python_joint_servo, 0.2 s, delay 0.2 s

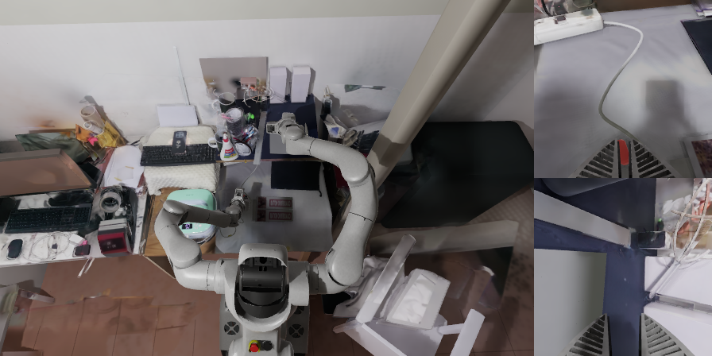R joints 64 -22 -124 -88 46 -46 9, 793 -73 459, 77 5 -64, 63 8 77, 28. L joints -13 38 125 -91 -104 -17 42, 575 138 37, 67 -7 -74, -11 -99 0, 9. Camera -183 -16 1597, 49 1 -87, 3 -100 0
right.servo_j([1.115, -0.376, -2.157, -1.537, 0.803, -0.801, 0.164])
right.gripper.move(0.028)
left.servo_j([-0.233, 0.663, 2.176, -1.587, -1.817, -0.305, 0.730])
left.gripper.move(0.009)

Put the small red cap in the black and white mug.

right.gripper.move(0.030)
left.servo_j([-0.323, 0.844, 2.150, -1.898, -1.742, -0.241, 0.879])
left.gripper.move(0.006)
